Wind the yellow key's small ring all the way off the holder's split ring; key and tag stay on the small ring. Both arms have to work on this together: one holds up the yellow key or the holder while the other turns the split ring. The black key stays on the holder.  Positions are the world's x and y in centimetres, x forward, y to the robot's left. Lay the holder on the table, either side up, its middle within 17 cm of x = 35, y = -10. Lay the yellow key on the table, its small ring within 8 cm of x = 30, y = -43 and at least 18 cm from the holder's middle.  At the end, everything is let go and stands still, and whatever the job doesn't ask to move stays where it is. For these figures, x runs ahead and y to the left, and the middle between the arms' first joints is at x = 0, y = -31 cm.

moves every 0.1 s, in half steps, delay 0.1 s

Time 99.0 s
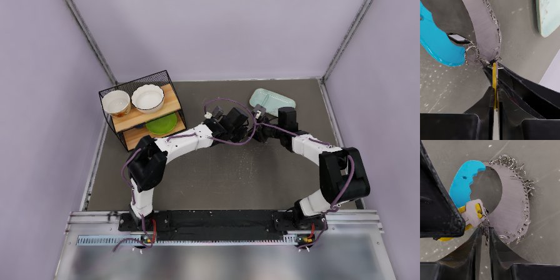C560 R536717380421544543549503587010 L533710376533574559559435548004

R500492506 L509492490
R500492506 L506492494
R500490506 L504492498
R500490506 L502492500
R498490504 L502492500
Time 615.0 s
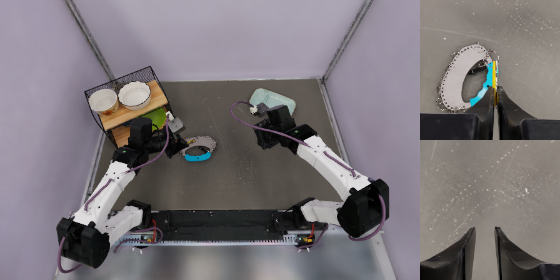C560 R548705363470579554586498551023 L478694353580542543548497412004

R595474481498528500500 L560522533508484498497
R591478481498524500500 L558518535508484496497
R589478479498522500500 L562520535508484496497
R587478481500522502500 L566522536510484497497
R579478480502518502500 L562518533510484495497
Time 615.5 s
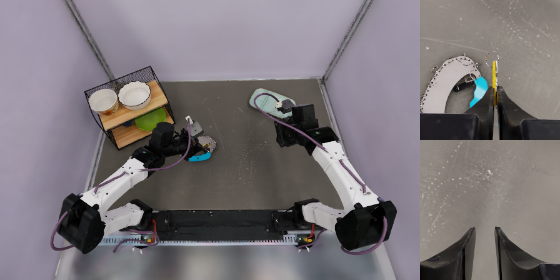C560 R568700363482578560595499530023 L493703354579544542548497412004

R571480482502516502505 L564520534510484495497
R563482483502512502505 L566520536510484493497
R555486485502510502500 L566516536512486493497
R545488486502508502500 L566522536510486493497
R533486488502504502500 L566520536513486491497
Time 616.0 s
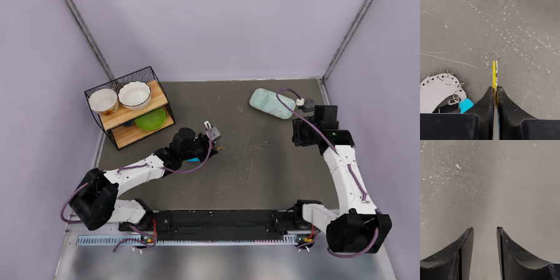C560 R581699362489577563598499518028 L505712356578545542549497413004

R525486489502502502500 L568518536513486491497
R517488489 L572518536513488489497
R509488490 L576514538513488489497
R503486490502498500500 L580506542515488487497
R500488492 L564482542517488485497
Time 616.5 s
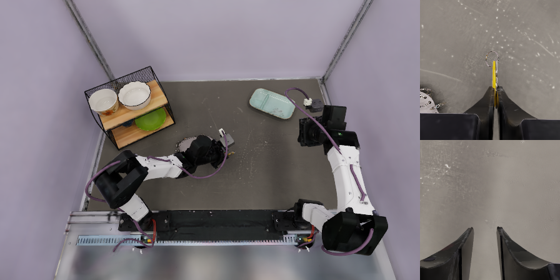C560 R586699362491577563599500515028 L517726356577548542550497413004

R501488490 L558478541517488483497
R501488490 L552476541515488483497
R500488492 L556484539513490485497
R500488492 L550488533511490489497
R500488496 L540480530511490489497
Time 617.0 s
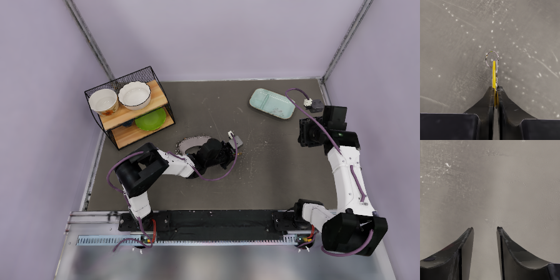C560 R586698361490577563599500515028 L525732358577546544551498414004

R500490498 L536474530511490489497
R500492502 L532474530511490489497
R502490504 L532476530511492489497
R502490504 L531478526511492491497
R502492504 L529478526509492490497
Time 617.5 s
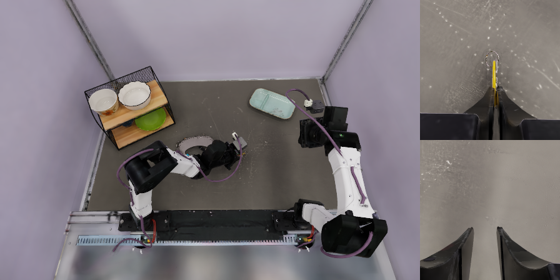C560 R586698360490577563599500515028 L529735359577545545551499414004

L527474525509492490497
L525472525509492490497
L523472525509492490497
L521472523509492490497
L519470523509492490497
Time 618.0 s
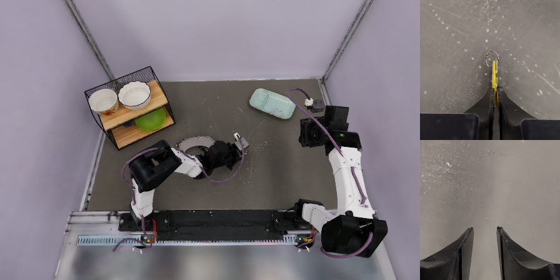C560 R586697361490576564599500515028 L531736360577544546551499414004

L517470523509492490497
L517468523509492490497
L517470523509492490497
L515472519506494492497
L507482512504496494497
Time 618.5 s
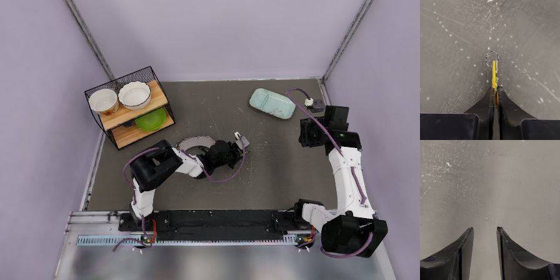C560 R586697361490576564599500515028 L533734361577541548553500415004

L502492506
hold
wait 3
L498508498
L498514498
L498518498
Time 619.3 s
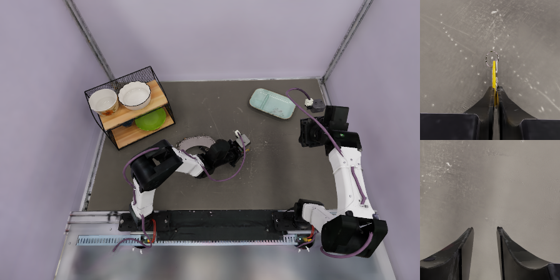C560 R586697361490576564599500515028 L534732363578539550554500416004

L498524498
L498524498
L496520498
L496520498
L496520496
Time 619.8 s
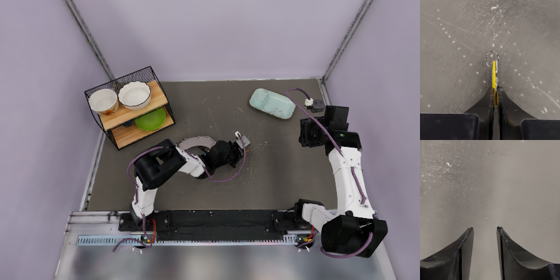C560 R586697361490576564599500515028 L534735363578539550554500416004

L494522496
L494522496
L492518496
L492514494
L492512494
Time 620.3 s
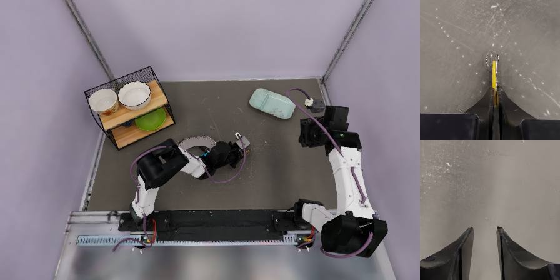C560 R586697361490576564599500515028 L534737363578538550554500416004

L492512494
L490514493
L490514493
L492512494
L496508496
L498504498
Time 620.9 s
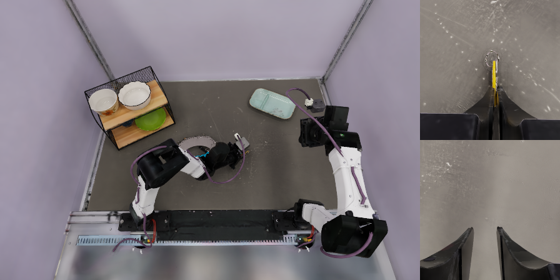C560 R586697361490576564599500515028 L534738363578539550554500416004

hold
hold
hold
L500500500500500500514
L500500500500500500511
L500500500500500500509
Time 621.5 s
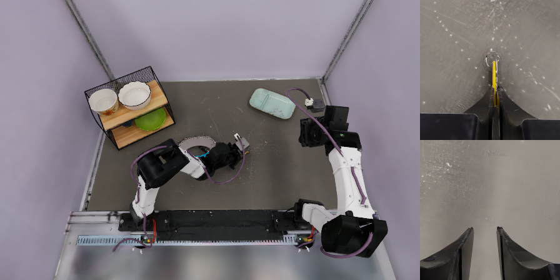C560 R586697361490576564599500515028 L533738363577539550554500416014

hold
hold
hold
L500500500500500500516
L500500500500500500516
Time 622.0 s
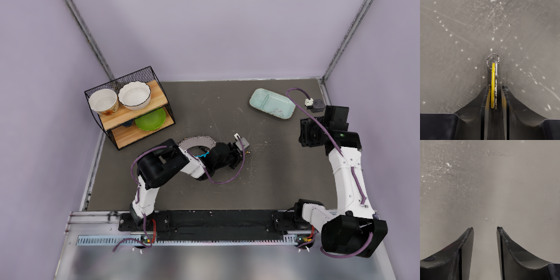C560 R586697361490576564599500515028 L533738363577539550554500416016

L500500500500500500512
hold
hold
hold
L500500500500500500514
L500500500500500500514
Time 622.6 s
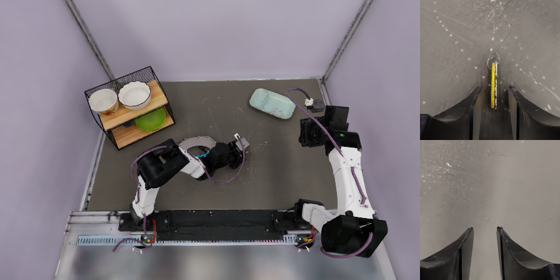C560 R586697361490576564599500515028 L533738363577539550554500416031

L500500500500500500510
hold
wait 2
L500496498500500500507
L498492498500500502507
L490468493500500502505
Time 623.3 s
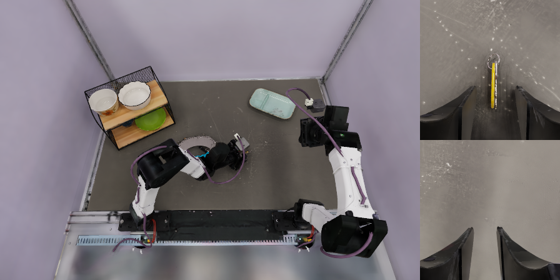C560 R586697361490576564599500515028 L533738363577539550554500416047

L485444489498500504500
L467410480496498506500
L457376478498498506500
L440370471496496508500
L426386468491496514500
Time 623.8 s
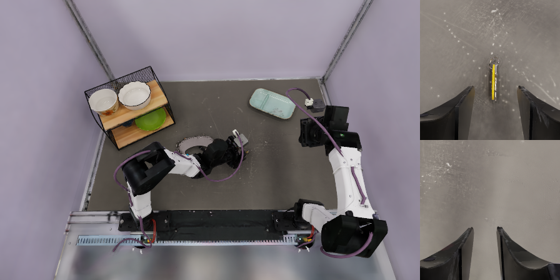C560 R586697361490576564599500515028 L530725361578539550554500416049

L408414463487494519500
L398428460485496523500
L384432464485494523500
L374428467485494521500
L370426467487496519500
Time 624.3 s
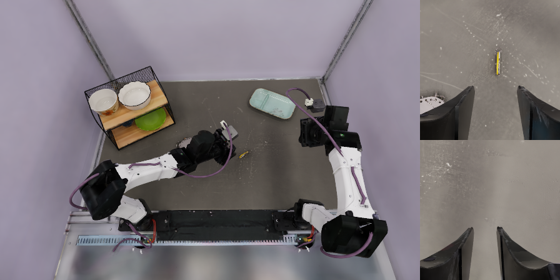C560 R586697361490576564599500515028 L516705354575544550556499417049

L366424465489498519500
L392446466491502518500
L420470468491504516500
L446492471491506514500
L459498478491506512500
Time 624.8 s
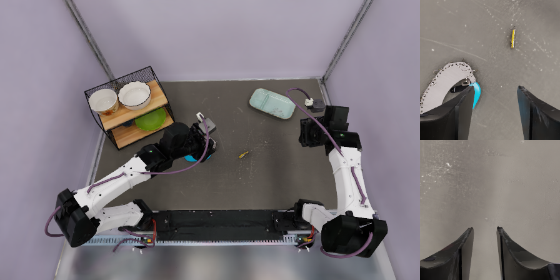C560 R586697361490576564599500515028 L497692351570549551559500419049

L465486484496504508500
L469474488
L472468490
L474466491
L476470491
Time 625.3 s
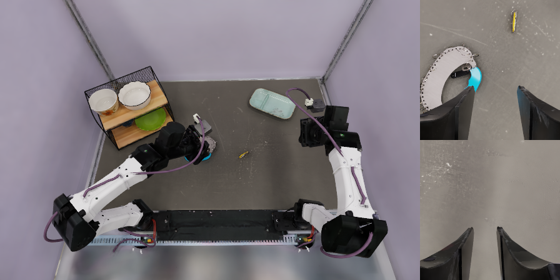C560 R586697361490576564599500515028 L492694349568554548559499419049

L482472493
L486472495
L488474495
L490474495
L490474497
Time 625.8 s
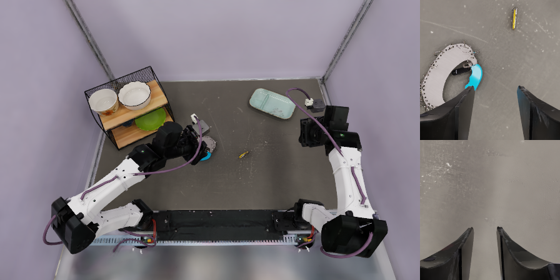C560 R586697361490576564599500515028 L490693348568555548558498419049

L490474497
L492476498
L494486498
L498498498
L498504498
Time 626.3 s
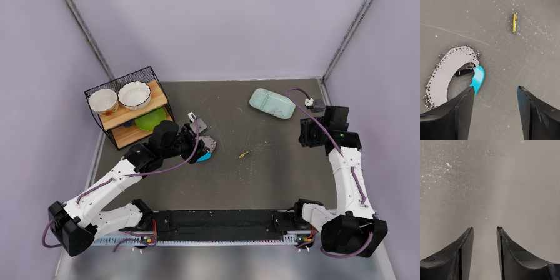C560 R586697361490576564599500515028 L489689348569553549558500418049

L500504500
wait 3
R496502500
R492506500
R474518495500496500500
R455530489500492500500
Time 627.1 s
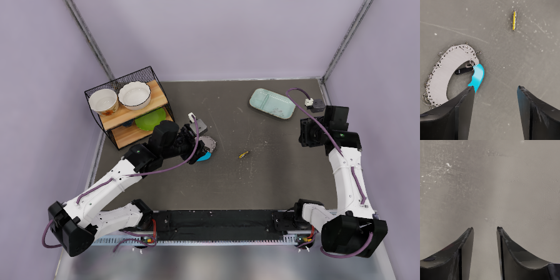C560 R586697361490576564599500515028 L489690348569554548557500418049

R437542485500490500495
R429546486500490500495
R434544490502494500500
R436546493502496500500
R436546494504496500500
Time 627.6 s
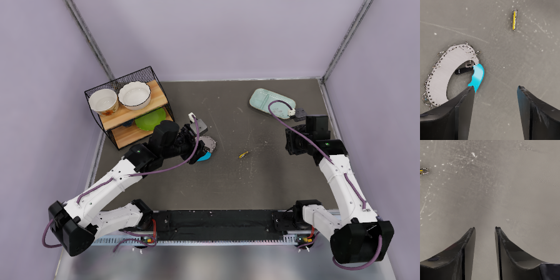C560 R573706357482577561596501527024 L489690348569554548557500418049

R440544497504496500500
R438546499506494500493
R438546501506494500493
R446542503506496500495
R446548507504494500500
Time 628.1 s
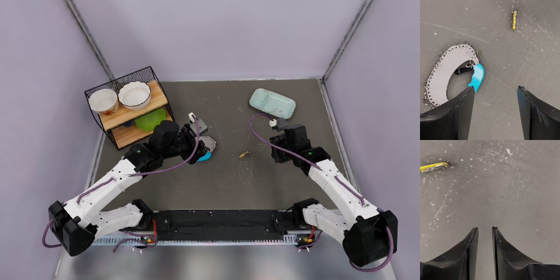C560 R560716353476577559593501537018 L489690348569554548557500418049

R443554511504494500500
R453546509504494500500
R451548509504492500493
R453542513506494500493
R457540512506494500495
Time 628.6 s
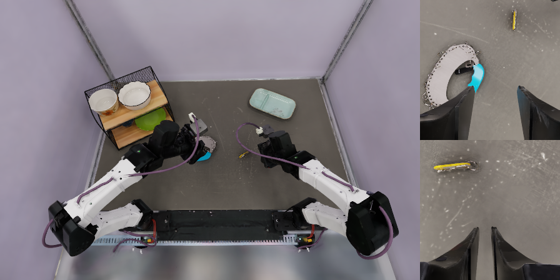C560 R550726353471577557590501544013 L489690348569554548557500418049

R462540508504492500500
R469532510506494500500
R469528510506494500500
R474526507504494500500
R480520505
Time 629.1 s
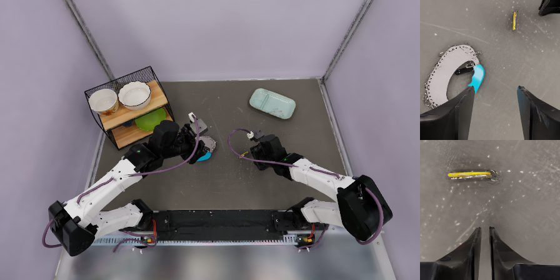C560 R544733354468577555587501550011 L489690348569554548557500418049

R484518503502498500500
R486518501502496498500
R486522499
R486524497500494498500
R488520497
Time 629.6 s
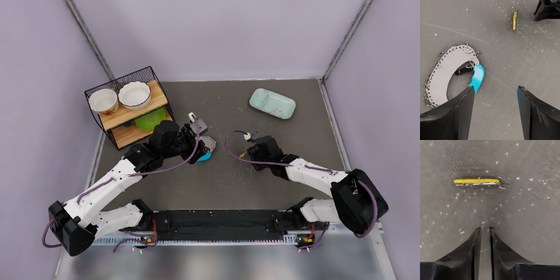C560 R541736354466576555585501552011 L489690348569554548557500418049

R492516498
R492512498
R494510498
R496512496
R496510494
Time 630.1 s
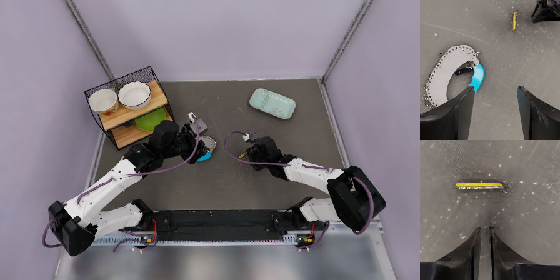C560 R540737355465575556585501552011 L489690348569554548557500418049

R498510494
R498510494
R500506496
hold
hold
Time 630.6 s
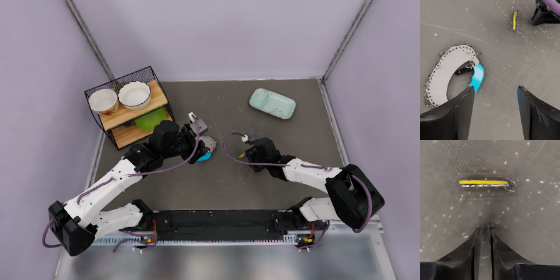C560 R540738354465576554584501554011 L489690348569554548557500418049

hold
hold
R493500516
R482502529
R474500543
R467492554
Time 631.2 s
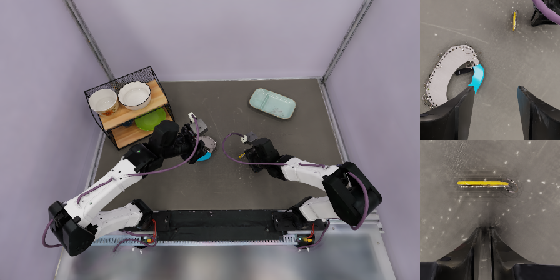C560 R539740355466577554584500553011 L489690348569554548557500418049

R471492547
R478492539
R482494531
R484494529
R484494529
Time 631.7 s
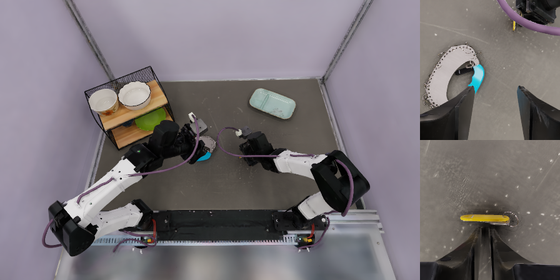C560 R535740362465576554584500554011 L489690348569554548557500418049

R484494529
R489488521
R493484514
R500456504500506500500
R504428498500510500500
